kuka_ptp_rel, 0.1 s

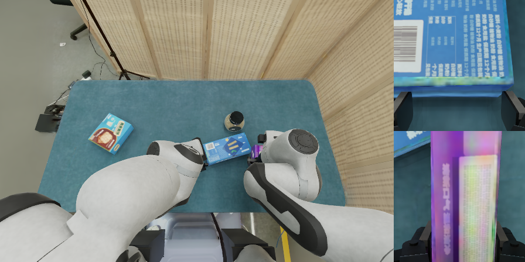R joints 10 -11 -15 -161 -6 150 -38, 372 -277 130, 0 0 -100, -12 -99 0, 36. L joints -32 21 -3 -135 -98 161 88, 428 -54 46, 15 -52 -84, -96 -28 1, 63. Camera 239 -21 859, 37 0 -93, 0 -100 0

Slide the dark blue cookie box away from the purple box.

R: GRIP(0.3)
L: PTP_REL {A1 -0.34, A2 0.53, A3 -0.16, A4 0.82, A5 0.49, A6 0.30, A7 -0.84}
